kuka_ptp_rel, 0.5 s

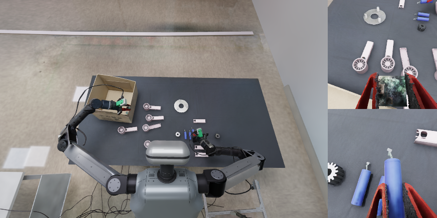R joints -5 111 -34 -93 -62 84, 335 -251 86, 68 27 -68, 27 -96 -11, 19. L joints -43 119 -84 -41 56 58, 481 267 302, 14 -76 -63, -99 -17 -1, 27. Camera 73 28 1246, 39 -2 -92, -1 -100 2

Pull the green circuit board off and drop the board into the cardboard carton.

R: PTP_REL {A1 -7.17, A2 7.72, A3 -5.45, A4 -8.15, A5 -13.26, A6 14.62}
R: GRIP(0.0)
L: PTP_REL {A1 0.53, A2 3.30, A3 -21.48, A4 -6.69, A5 10.45, A6 12.98}
L: GRIP(0.0)
